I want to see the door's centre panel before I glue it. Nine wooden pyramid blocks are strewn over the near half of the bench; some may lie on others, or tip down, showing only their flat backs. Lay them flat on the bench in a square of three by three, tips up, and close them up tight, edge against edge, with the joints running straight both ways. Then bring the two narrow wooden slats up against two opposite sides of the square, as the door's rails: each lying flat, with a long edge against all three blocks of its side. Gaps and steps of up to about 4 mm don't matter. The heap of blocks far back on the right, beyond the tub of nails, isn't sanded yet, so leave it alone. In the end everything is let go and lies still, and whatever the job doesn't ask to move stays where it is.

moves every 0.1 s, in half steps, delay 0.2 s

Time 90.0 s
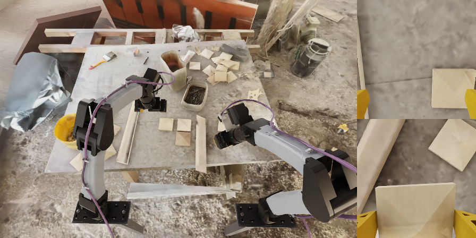C556 R537688347485593534593502537067 L454690390502597523600499493090

R346474492498568502490 L335464539504534502500
R345466498502568502490 L334476545502534502500
R378488495500562500490 L344486546500534502500
R412510495498554498490 L354506533496534504500
R475552491497540492490 L394524515492532501500
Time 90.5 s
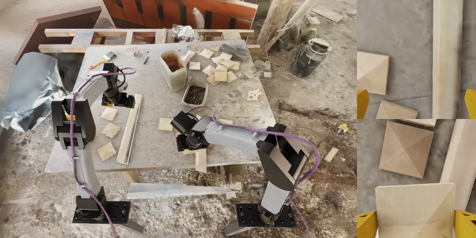C556 R502690343491595531599505513067 L420688398502597524599502486090

R513578493497528488490 L430528513496528502500
R528566497499518488490 L474532503496524498500
R524548500503512490490 L501536492494518497500
R511518511506508497490 L511528489494514495500
R505500515508504499490 L512526483492510495500
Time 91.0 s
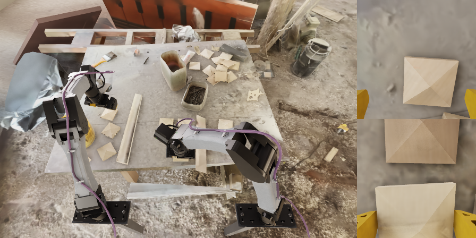C556 R497705339503597525600498494067 L400697401502598518597502475090

R505494515508502499490 L509518489496508496500
R507496513506502497490 L507510495498508498500
R509496511504502496490 L506502499500508498500
R509494511504502496490 L506498503500506498500
R507496509 L506498501500506498500
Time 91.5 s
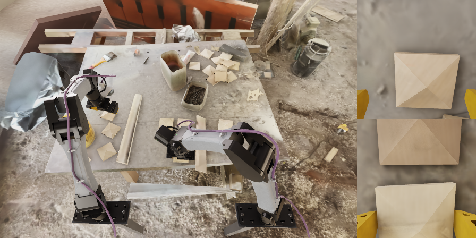C556 R496705340502596527600500493067 L400700399503599515597501474090

R506496505 L506498501500506498500
R504496502 L506498501500506498500
L504498500
L504498500
hold
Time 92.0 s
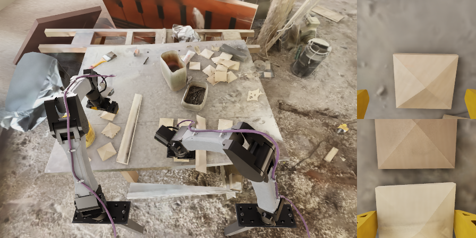C556 R497705340503596529600499492067 L401700399504599515596500472090

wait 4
L500498502
L500498502
R500502504 L502508504502500500500
R501506506 L506518505504502500500
R501508510 L508526501
R503510512 L511532493500502500500
R503514508 L511532489
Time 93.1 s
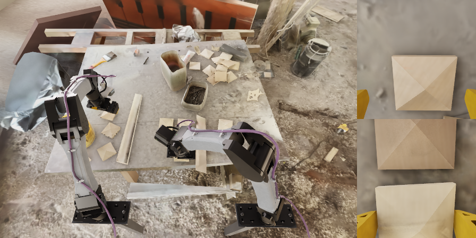C556 R497705341504596529600499492067 L401701400505599516596500471090

R499516506 L509526493
R498516502 L507524495
R500518500 L507524493
R502516500 L507522491
R502516500 L507518491
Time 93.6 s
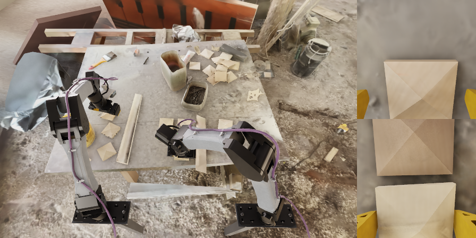C556 R497705342503596529600499491067 L402704399505599517595501470090

R502516498 L505516490
R502516498 L505514492
R502514498 L505514490
R502510498 L505514490
R504506502 L503512492
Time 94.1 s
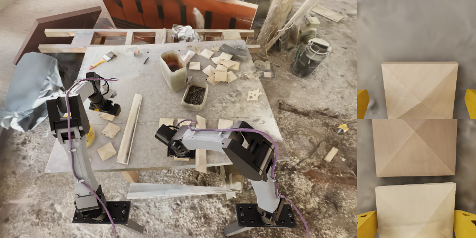C556 R497706342503596529600499491067 L402705399505599517595501470090

R503506506 L500506496
R505506509
R505506511
R503504512
R503504512
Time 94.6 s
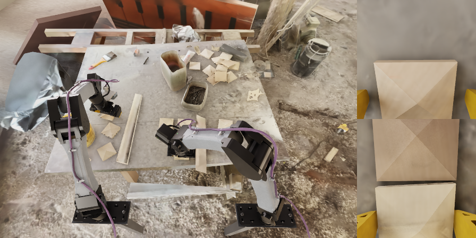C556 R497706343503595530600500492067 L403706398505599515595500470090

R501504512
R501502514
R501502510
R499502506
hold
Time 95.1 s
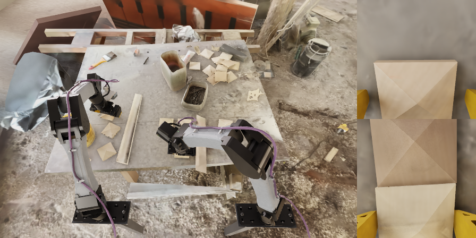C556 R497707346503595530600500492067 L403706398505599515595500470090

hold
hold
R500502502 L500500500500500500464
R500502502 L500500498500500500464
L498498498500500500480
R502502496 L498498496498500500488
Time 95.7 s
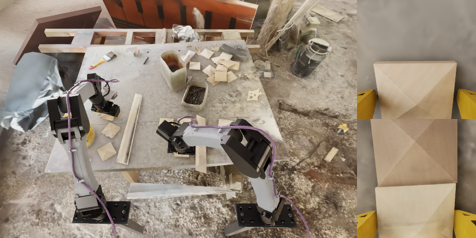C556 R497707347502595530600500492067 L403706399505599516595500470067

R503502494496498498514 L497470506504500500488
R503504494496498498511 L496442516508500501488
R503500494498498500508 L498390520514498501490
R499496494 L502338524520498502490
R483440504505498509500 L534340502516494502490
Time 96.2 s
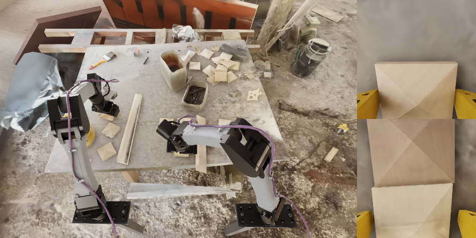C556 R498707347504596529600499492078 L403705399505599516595500470067

R470386515510498515500 L569358471510490501490
R485354525514500518500 L620394448506486499490
R503332530518502520500 L651430437500480498490
R564374541515506514513 L661450436500474498490
R609426552511508507513 L658450446504466498490
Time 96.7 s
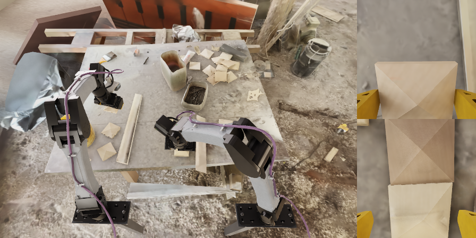C556 R496696349501595531600502493078 L420690395506598520596500471067

R646466567510508501508 L641446454508462499490
R657482575510506499500 L628444465512462499490
R646468589518504504500 L590480487514466499490
R634454600523502508500 L560520502514470501490
R620456599525498509500 L519546510510476503490
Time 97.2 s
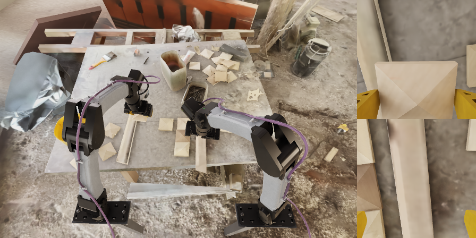C556 R527693360508596527598497481091 L454691383506599516598497480067

R611466596523496506500 L495560514503480506490
R575506572516494504500 L485554512501486508490
R547542553510492501500 L485540510501490508490
R513554533506492501500 L486510515505492507490
R496550518504492502500 L488492519508494505490
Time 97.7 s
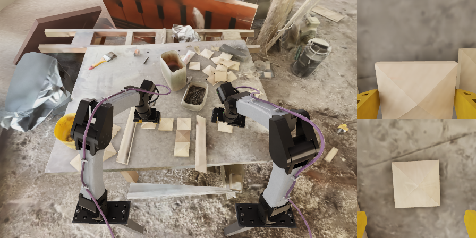C556 R552694375509595530597498476091 L457704380504599513599498488067

R488518519510494505500 L488486519508494505490
R489494525516496506500 L488488515506494505490
R489488525516498506500 L489488513506494505490
R492488519514500503500 L489488513506494505490
R494490517512500503500 L491488513506496505490
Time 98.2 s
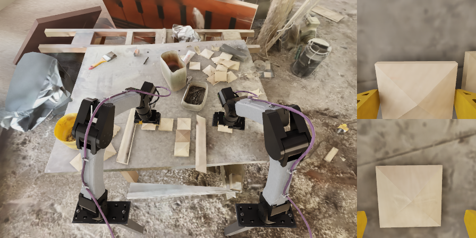C556 R552702375508596526598497480091 L457704381504599514599498489067

R494490516512500503500 L495488512
R494490516512500503500 L497488510
R495488514512500503500 L499488510
R495486514510500503500 L501490508
R497484512508500503500 L501490506
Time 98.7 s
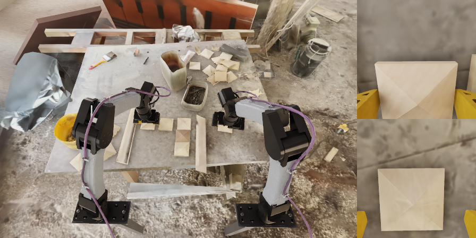C556 R552703375508596528598498480091 L456704381501599515600501490067

R497484508506500501500 L500492504
R498486504 L500494502
R498486502 L500494502
R498486502
R498488502
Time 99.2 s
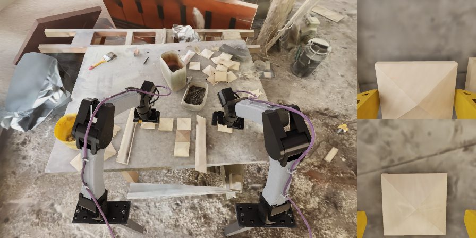C556 R551702376507595530598499480091 L456703382501599516600500490067

R500492500
hold
hold
hold
hold
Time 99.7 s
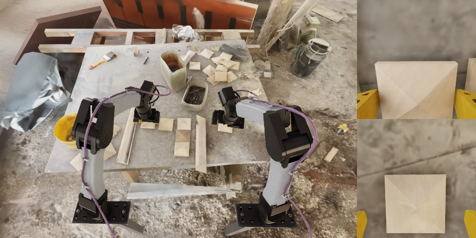C556 R551701377507595532598500480091 L456703383501599517600500491067

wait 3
R502512502 L500504500
R501524506500502500500 L500510500
R501530506 L500512498
R502538504 L498516496
R502544500 L499520494
R502546500 L499522494
R502544502 L497522490
R502546500494500497500 L495522487
R502546498492500497500 L495522485
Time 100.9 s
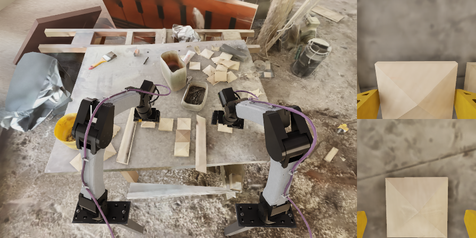C556 R551702378506594534598501480091 L456703384502598519600500491067

R502544496492500497500 L495524485494502501490
R502540496494500497500 L495522485494502501490
R502536498494500497500 L495520487
R502536496494500497500 L497516492
R502536496494500497500 L501512494
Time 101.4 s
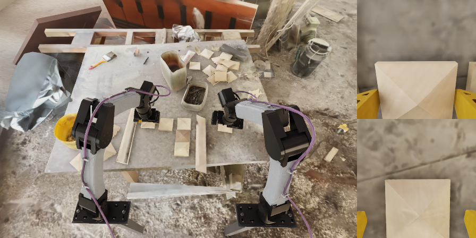C556 R551703378506594534598501480091 L456704383502598518600500491067

R502532496494502497500 L500510496
R502520496 L500508496
R502508498498500500464 L500510496498502502514
R502504498498500500464 L500510498498502502511
R502504496498500500481 L500506498498500502508
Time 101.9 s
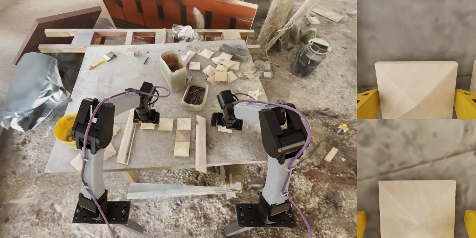C556 R551707378507595532598500480075 L455705382501598517600500491069

R502502496498500500489 L500500498
R499472506504500500489 L507444513506500497500
R496444516508500503489 L513390529515500493500
R492388521514500503490 L497368510517498494500
R485334529521500506490 L476360483517498496500
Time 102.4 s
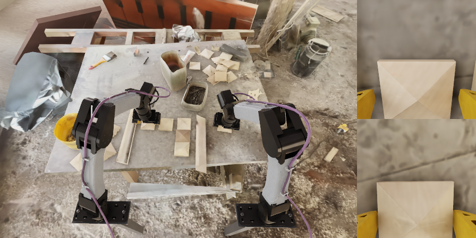C556 R551707378507595532598500480067 L456704383501599517600500490078

R454328519523498508490 L434386453524492497513
R426348498519498508490 L404424438530488497513
R379420467504496504490 L374462419530486499507
R347480446492494501490 L363472422536484500500
R333500441488498499490 L361470425540486502500
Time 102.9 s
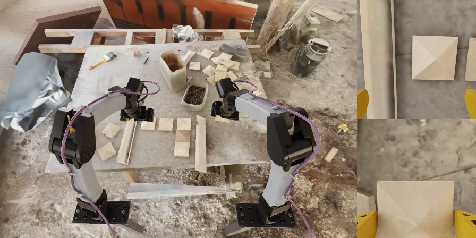C556 R541687381503592540598504483067 L442690372502596526600499496090

R335510445488500497490 L365466430542488504500
R339496447492504497490 L391470450538492504500
R342478449498504500490 L415478465532496503500
R344468452 L457486490524504502500
R350470450500506500490 L486492503518508500500
